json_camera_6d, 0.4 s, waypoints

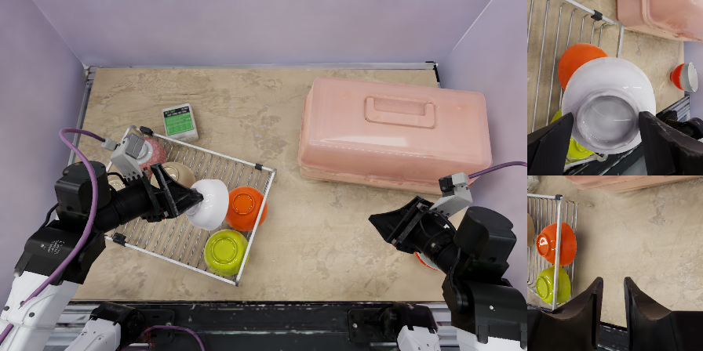R 237 87 641, -33 -48 81, 81 29 50, 20. L -155 42 637, 61 -35 71, 71 -14 -69, 62. Camera 847, -1 -34 -94
{"right": {"position": [0.237, 0.087, 0.641], "rotation": [0.475, -0.829, -0.295, 0.815, 0.288, 0.503], "gripper": 0.020}, "left": {"position": [-0.155, 0.042, 0.637], "rotation": [-0.340, -0.925, -0.169, 0.712, -0.136, -0.688], "gripper": 0.062}}

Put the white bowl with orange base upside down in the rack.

{"right": {"position": [0.342, 0.122, 0.663], "rotation": [0.126, -0.990, -0.067, 0.991, 0.122, 0.063], "gripper": 0.024}, "left": {"position": [-0.174, 0.050, 0.667], "rotation": [0.094, -0.959, -0.269, 0.942, 0.173, -0.288], "gripper": 0.044}}
